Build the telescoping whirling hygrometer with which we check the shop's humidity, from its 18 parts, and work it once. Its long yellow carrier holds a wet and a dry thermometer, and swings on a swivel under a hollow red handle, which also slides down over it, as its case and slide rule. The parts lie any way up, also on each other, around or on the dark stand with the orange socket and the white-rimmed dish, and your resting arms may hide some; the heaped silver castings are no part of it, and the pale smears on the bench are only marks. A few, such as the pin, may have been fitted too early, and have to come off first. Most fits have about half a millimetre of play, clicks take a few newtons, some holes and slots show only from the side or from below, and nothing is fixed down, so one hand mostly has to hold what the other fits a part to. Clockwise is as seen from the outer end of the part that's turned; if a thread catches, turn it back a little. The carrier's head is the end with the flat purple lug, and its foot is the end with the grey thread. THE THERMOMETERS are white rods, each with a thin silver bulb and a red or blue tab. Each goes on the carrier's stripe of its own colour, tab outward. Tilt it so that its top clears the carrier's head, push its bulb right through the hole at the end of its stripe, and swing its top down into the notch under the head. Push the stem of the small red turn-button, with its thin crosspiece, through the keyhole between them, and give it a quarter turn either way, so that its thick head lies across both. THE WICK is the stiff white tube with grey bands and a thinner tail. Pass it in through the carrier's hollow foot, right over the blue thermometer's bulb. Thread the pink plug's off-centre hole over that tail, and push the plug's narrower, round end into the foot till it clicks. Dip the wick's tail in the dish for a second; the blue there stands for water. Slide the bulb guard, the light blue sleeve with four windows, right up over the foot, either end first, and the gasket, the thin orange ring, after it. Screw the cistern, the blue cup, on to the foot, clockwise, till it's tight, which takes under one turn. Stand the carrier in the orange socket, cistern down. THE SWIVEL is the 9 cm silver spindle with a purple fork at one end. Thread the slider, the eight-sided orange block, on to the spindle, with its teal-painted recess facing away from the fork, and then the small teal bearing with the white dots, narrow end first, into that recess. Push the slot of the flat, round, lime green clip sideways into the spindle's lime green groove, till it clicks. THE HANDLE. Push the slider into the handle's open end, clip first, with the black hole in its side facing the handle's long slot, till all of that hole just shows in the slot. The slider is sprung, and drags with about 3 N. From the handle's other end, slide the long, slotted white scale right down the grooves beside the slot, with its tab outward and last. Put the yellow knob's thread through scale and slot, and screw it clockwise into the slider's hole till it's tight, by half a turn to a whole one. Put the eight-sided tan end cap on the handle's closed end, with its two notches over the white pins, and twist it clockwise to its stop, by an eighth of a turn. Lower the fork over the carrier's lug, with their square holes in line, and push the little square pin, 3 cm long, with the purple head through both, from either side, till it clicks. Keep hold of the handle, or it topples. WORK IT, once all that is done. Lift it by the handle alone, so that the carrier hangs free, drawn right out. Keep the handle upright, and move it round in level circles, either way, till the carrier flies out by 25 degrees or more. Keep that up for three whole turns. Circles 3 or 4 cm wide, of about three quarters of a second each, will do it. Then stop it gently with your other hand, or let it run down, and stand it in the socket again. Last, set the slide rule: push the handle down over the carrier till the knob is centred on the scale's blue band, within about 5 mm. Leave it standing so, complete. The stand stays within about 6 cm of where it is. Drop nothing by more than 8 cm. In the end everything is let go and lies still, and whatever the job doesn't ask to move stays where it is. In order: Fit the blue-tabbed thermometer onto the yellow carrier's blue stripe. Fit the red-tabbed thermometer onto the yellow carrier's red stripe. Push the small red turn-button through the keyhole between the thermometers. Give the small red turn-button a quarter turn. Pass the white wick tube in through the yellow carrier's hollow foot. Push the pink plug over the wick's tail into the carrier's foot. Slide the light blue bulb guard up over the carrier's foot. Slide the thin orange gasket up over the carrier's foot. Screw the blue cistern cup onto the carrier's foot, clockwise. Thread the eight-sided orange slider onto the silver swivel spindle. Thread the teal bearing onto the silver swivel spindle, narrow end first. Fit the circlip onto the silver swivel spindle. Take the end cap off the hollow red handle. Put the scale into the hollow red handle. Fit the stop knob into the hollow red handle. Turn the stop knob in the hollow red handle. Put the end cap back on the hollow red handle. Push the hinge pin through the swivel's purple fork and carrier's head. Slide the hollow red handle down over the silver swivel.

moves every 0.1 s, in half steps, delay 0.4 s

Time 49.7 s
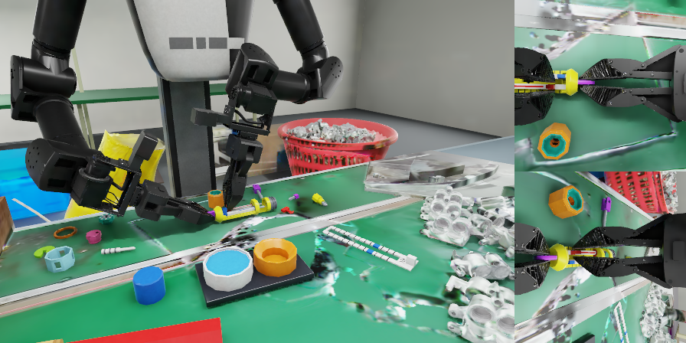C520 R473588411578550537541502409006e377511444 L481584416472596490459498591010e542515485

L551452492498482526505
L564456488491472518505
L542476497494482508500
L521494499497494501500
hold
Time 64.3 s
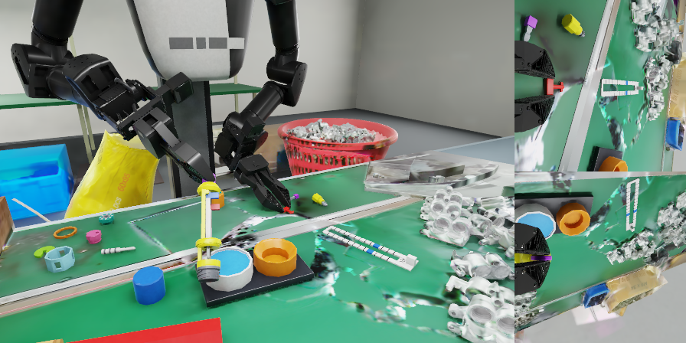C520 R481548375574547452504426433006e367502461 L517590424559552438428499431021e521512519

R500494527507488508495 L500502500
R500494527508488506495 L499502502
R501492525506488505495 L499502502
R500494527505488507495 L500502500
R502494528505488507495 L500502500
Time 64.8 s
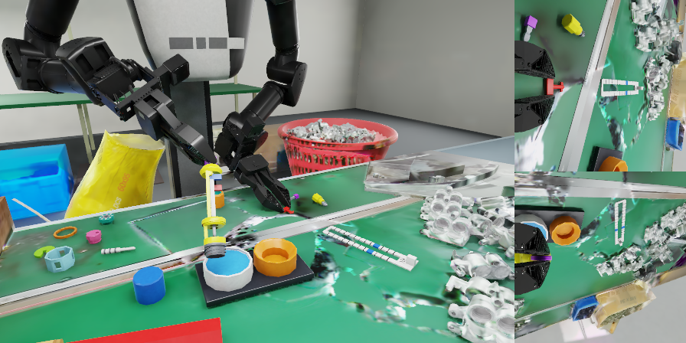C520 R481545383575555464517431430006e364499460 L517590424559552438428499431021e521512519

R503494529506488505495 L499502502
R504496527506488505495 L499502502
R504498527506488505495 L500502500
R506500528506486505495 L500502500
R506500528505486507495 L499502502
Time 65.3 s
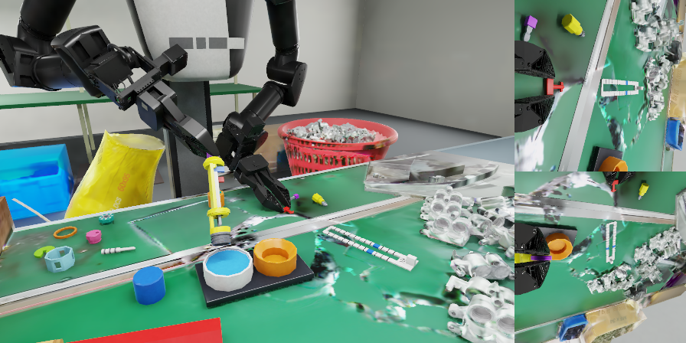C520 R481544390575561475528436428006e362499457 L517590424559552438428499431021e521512519

R509500527505488507495 L499502502
R509500527506488505495 L500502500
R509502527506488505495 L500502500
R509504527505488507495 L499502502
R511504528506488505495 L499502502
